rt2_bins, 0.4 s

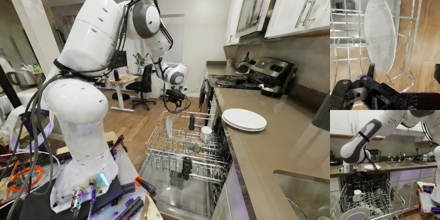R 567 263 -63, -16 22 -96, -64 72 27, 83. Camera 26 -415 358, 52 72 -45, 81 -59 0

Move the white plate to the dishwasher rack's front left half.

0 128 128 129 128 128 128 0
